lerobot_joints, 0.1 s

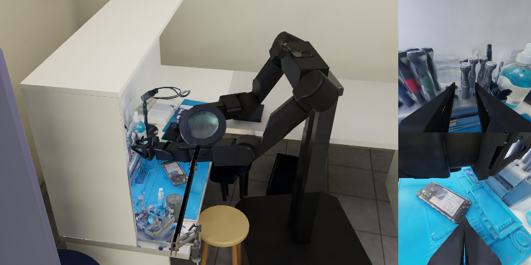R joints -27 9 21 -70 -19 35 38, 536 -25 49, 52 65 -56, 78 -63 0, 0. L joints 43 4 -21 37 10 -8 9, 697 13 117, 91 -41 -3, -41 -91 1, 38. Camera 571 1574 1240, -8 -82 -56, -100 9 0
{"right_j1.pos": -26.7, "right_j2.pos": 8.7, "right_j3.pos": 20.6, "right_j4.pos": -70.4, "right_j5.pos": -18.6, "right_j6.pos": 34.6, "right_j7.pos": 37.8, "right_grip.pos": 0, "left_j1.pos": 43.1, "left_j2.pos": 4.2, "left_j3.pos": -21.5, "left_j4.pos": 36.9, "left_j5.pos": 10.3, "left_j6.pos": -8.3, "left_j7.pos": 9.1, "left_grip.pos": 38}

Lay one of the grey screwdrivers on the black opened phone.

{"right_j1.pos": -26.7, "right_j2.pos": 8.7, "right_j3.pos": 20.6, "right_j4.pos": -70.4, "right_j5.pos": -18.6, "right_j6.pos": 34.6, "right_j7.pos": 37.8, "right_grip.pos": 0, "left_j1.pos": 43.2, "left_j2.pos": 4.5, "left_j3.pos": -21.5, "left_j4.pos": 37.0, "left_j5.pos": 10.3, "left_j6.pos": -8.2, "left_j7.pos": 9.1, "left_grip.pos": 38}
